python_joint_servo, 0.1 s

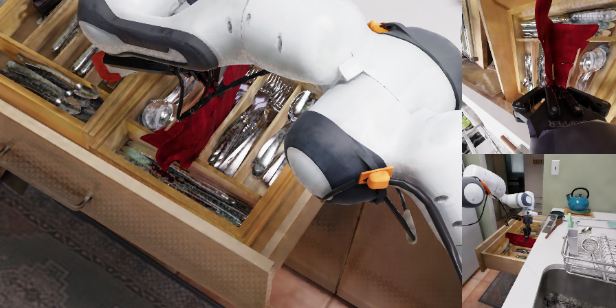R joints 15 53 -4 -63 -10 91 74, 646 79 -90, -38 -29 -88, 78 42 -47, 10. Camera -60 448 1027, 45 -25 -86, -49 -87 0
arm.servo_j([0.254, 0.925, -0.077, -1.094, -0.166, 1.589, 1.283])
arm.gripper.move(0.010)

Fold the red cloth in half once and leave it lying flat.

arm.servo_j([0.245, 0.912, -0.072, -1.096, -0.139, 1.582, 1.278])
arm.gripper.move(0.000)
